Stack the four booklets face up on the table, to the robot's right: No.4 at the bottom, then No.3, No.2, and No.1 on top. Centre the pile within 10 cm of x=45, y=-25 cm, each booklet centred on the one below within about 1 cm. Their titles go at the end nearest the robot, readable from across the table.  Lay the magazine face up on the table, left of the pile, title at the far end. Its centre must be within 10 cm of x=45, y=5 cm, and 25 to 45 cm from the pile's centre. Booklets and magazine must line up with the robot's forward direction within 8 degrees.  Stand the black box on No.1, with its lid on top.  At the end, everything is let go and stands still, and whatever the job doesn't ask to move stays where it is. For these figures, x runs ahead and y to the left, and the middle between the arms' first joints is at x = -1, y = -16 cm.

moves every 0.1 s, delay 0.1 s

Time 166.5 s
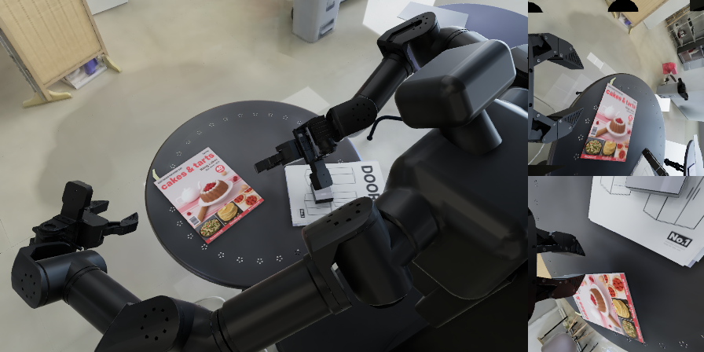C555 R497728417445581523424465445037e599644449 L406712372517571568592513464076e464651286

R524489503494507493500
R531489503493508490500
R524489504495506492500
R523488504495506493500
R531489503493508491500
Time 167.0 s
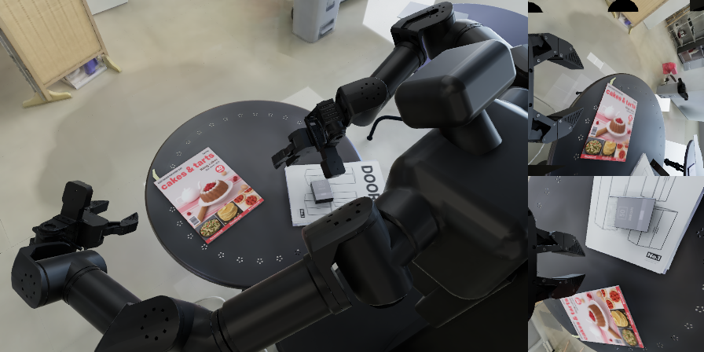C555 R511724418462591519413472459037e607640452 L406712372517571568592513464076e464651286

R525490504494507493500
R524490503494507492500
R531490502493508490500
R523490503495507493500
R525492500494507493500
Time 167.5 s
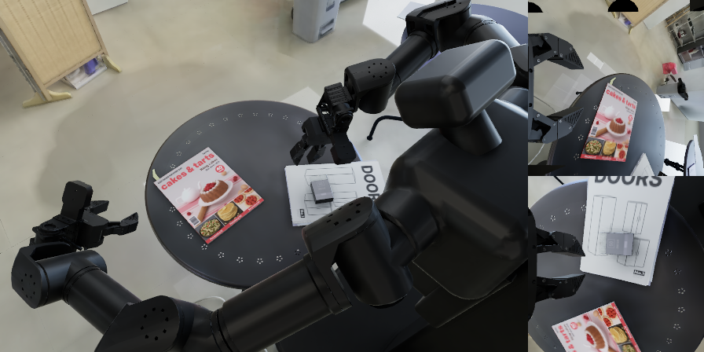C555 R527720418481598510404484475037e615637454 L406712372517571568592513464076e464651286

R531492496492508491500
R524494498495507493500
R523496495494507493500
R531498489491508490500
R524498493494507493500
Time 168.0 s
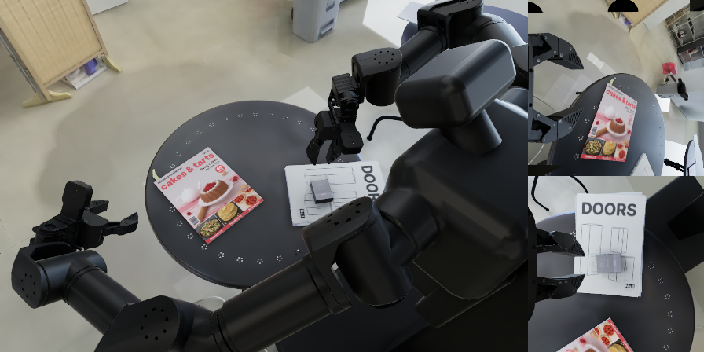C555 R542718414498600498401497490037e621636454 L406712372517571568592513464076e464651286

R523499490494507493500
R530500484491508491500
R525500487493506493500
R525500487493507493500
R529500484491508491500
